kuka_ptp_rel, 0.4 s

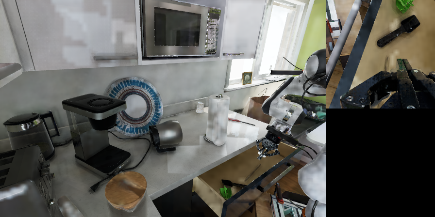R joints -60 6 -22 -139 32 116 -3, 148 -359 -5, 37 43 -82, 93 -25 28, 4. Camera 324 535 568, 40 -84 -36, -90 -43 0

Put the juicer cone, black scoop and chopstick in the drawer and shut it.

PTP_REL {A1 -3.22, A2 -3.37, A3 -2.57, A4 -3.05, A5 -0.72, A6 1.48, A7 -20.25}
GRIP(0.0)
